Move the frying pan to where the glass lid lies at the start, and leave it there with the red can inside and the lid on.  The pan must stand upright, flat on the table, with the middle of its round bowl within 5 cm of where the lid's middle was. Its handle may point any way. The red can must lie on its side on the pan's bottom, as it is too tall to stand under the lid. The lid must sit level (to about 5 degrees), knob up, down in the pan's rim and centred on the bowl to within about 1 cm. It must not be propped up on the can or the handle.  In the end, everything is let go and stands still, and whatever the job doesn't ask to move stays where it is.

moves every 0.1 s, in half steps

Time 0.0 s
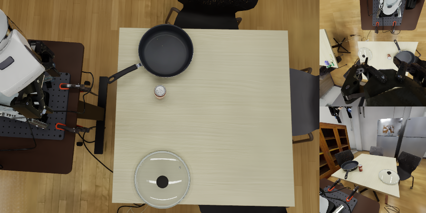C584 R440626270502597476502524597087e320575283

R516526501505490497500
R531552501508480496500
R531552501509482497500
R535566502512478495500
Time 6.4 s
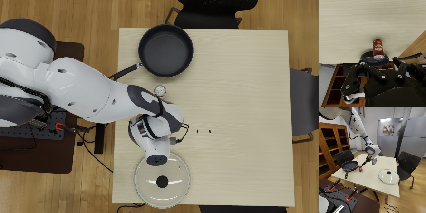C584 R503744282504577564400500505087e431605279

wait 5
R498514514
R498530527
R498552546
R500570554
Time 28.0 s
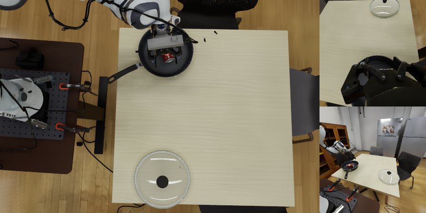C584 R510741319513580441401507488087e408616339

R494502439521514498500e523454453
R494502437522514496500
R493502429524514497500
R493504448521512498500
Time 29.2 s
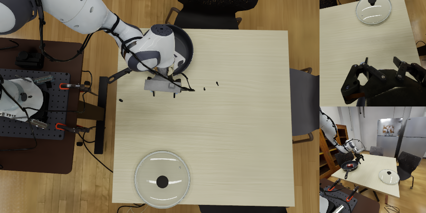C584 R507741284504587451401510510087e417606322

R502500446522510496500
R504498440522510496500
R503498430523512494500
R503498449520510496500
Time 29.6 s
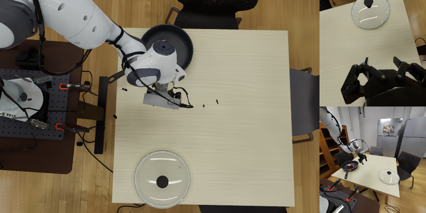C584 R507741272502590456402510517087e420603315

R505498443521510494500
R506498441521510494500
R505498430523512493500
R507498445519510493500
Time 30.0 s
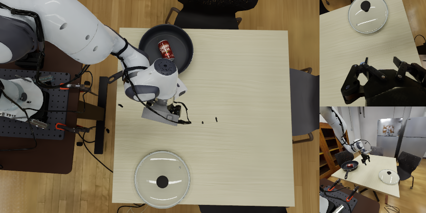C584 R506742261500592461403510524087e423602307

R508498440519510493500
R509496438519512493500e514484423
R509498430521512492500e514486414
R512496443519510491500
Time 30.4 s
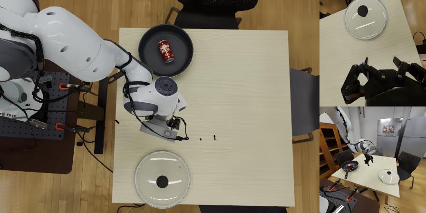C584 R504742250498594466405509531087e425601298

R514494435518510491500
R517494432518512491500
R517496426519512491500
R520496441517510493500
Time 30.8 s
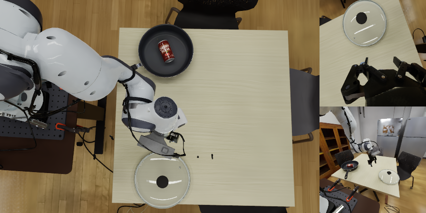C584 R503742239497596472408508537087e426600289

R523496434517510493500
R522496429518512491500
R521496421518514491500
R520496435515510492500
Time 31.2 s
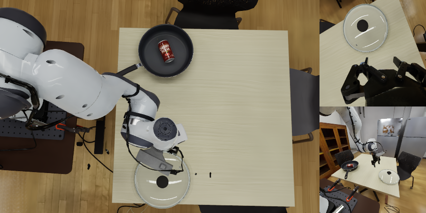C584 R503742228497597477410508543087e427600281

R520496431514510494500
R520498429516512495500
R521500419518514495500
R523502432514510494500
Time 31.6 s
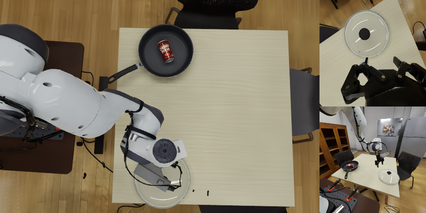C584 R502740217497598482413506549087e427600273

R523506426514512494500e504524428
R522510421514512494500e506530427
R524512411516514495500
R522512423514510494500
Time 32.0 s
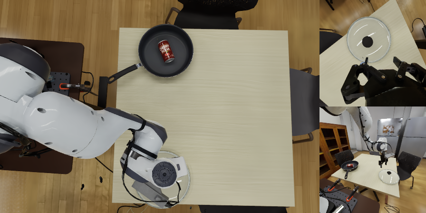C584 R502739206497599487417504555087e427602264

R524520424514510494500
R526526431513510493500
R528528436513510493500
R527528439513510493500
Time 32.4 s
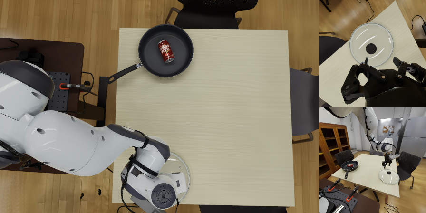C584 R501741196496600492420502560087e427605257

R527526446513508493500
R527522460511506493500
R527526473509504492500
R526530483509504492500
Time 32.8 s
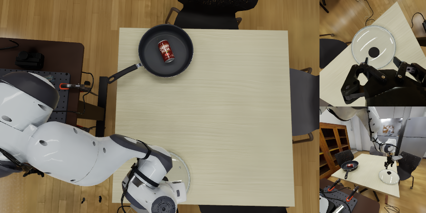C584 R502742191497600495422501563087e427608253

R525532487509504492500
R525534487508504494500
R524532484508506494500
R522532484509506492500
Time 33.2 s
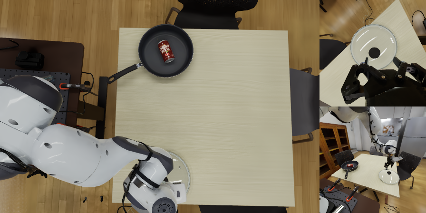C584 R502745191497600496423500564087e428611252

R522530484509506492500
R521524486508504494500
R523518488506502494500
R522512490506502494500
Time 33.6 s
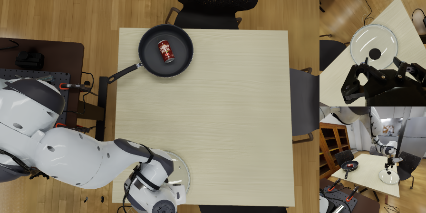C584 R502747190497600497424499566087e428613251

R521510492506502494500
R521510492506502494500
R519510491506502494500
R516512490504500495500
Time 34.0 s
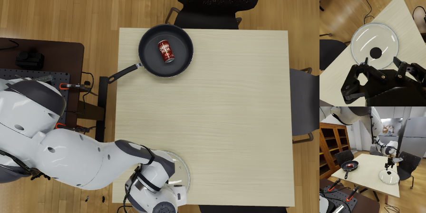C584 R504748190499600499425500566087e429614250

R511510493
R508506496
R504502499
hold
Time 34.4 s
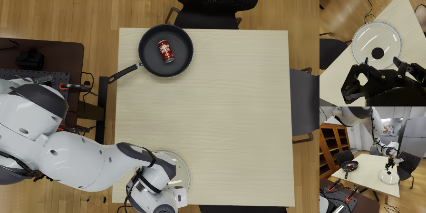C584 R505749189500600500425500566087e429616249

R499496502
R497496503
R497498503
R495498503
R495498503
R495498503
R495498503
R495498503
R496516501
R496534499
R497550497
